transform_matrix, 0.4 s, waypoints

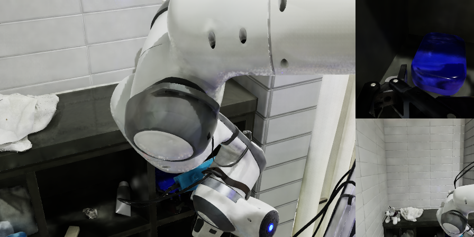R 510 -290 -268, 88 -35 -33, -37 -93 1, 88. Camera 71 422 441, 44 -74 -51, -86 -51 0
matrix: 0.310 -0.367 0.877 0.510 -0.114 -0.930 -0.349 -0.290 0.944 0.008 -0.331 -0.268; gripper: 0.088

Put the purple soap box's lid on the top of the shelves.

matrix: 0.303 -0.394 0.868 0.506 -0.129 -0.919 -0.373 -0.302 0.944 0.001 -0.329 -0.268
